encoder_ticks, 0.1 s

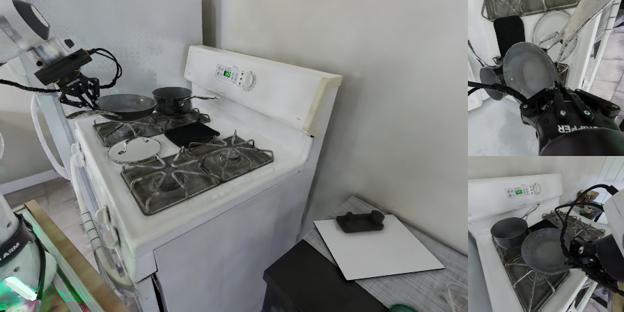R joints 23 -16 24 -150 -27 146 -10, 356 303 159, 40 -10 -91, -90 18 -41, 9. Camera 52 -494 445, 69 50 -53, 61 -79 4
2310,1866,2324,340,1738,3706,1931,9

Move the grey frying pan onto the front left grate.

2286,1958,2318,347,1612,3845,1878,0
